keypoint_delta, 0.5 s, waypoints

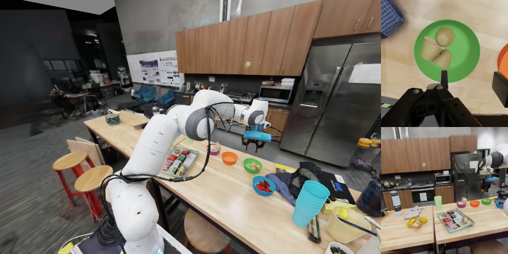R 374 541 708, 1 100 1, -91 0 42, 55. Camera 701, -2 44 90, 100 5 0

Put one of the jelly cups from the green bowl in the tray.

R525511506501500495493499499
